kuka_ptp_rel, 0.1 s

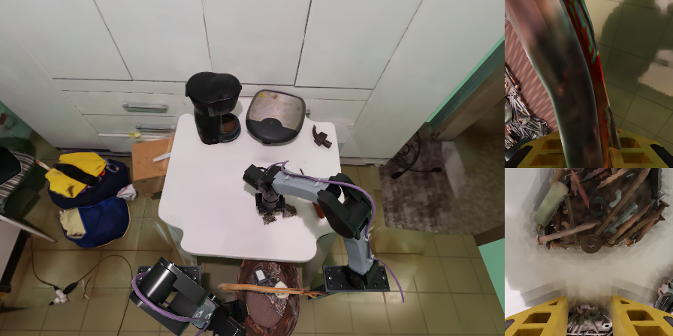R joints 49 119 80 -54 0 47, 238 -31 13, -3 -3 -100, 5 -100 3, 25. L joints -124 108 21 15 -20 47, -94 71 -78, 11 -44 -89, -17 87 -46, 13. Camera -119 43 972, 49 -1 -87, 0 -100 1

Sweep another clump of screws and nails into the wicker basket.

R: PTP_REL {A1 1.80, A2 -1.76, A3 -2.75, A4 1.16, A5 0.09, A6 1.90}
R: GRIP(23.9)
L: GRIP(0.0)
